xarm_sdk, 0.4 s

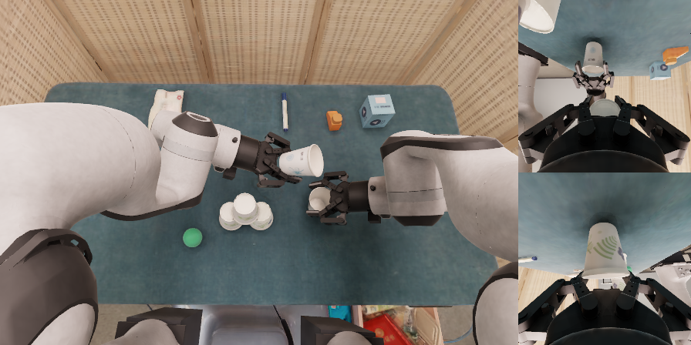R 389 -143 89, 6 81 -58, -99 10 4, 67. L 435 -85 189, -10 -94 -33, 99 -10 -1, 45. Camera 171 -1 835, 36 0 -93, 6 -100 2
right.set_servo_cartesian([389.3, -142.7, 88.7, 175.9, 54.5, -99.1])
right.set_gripper_position(667)
left.set_servo_cartesian([434.7, -85.0, 188.5, -178.1, 70.5, 86.0])
left.set_gripper_position(449)

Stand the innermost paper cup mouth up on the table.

right.set_servo_cartesian([392.4, -141.4, 75.9, 176.3, 54.5, -98.9])
right.set_gripper_position(668)
left.set_servo_cartesian([436.4, -96.0, 158.8, -179.0, 70.6, 85.3])
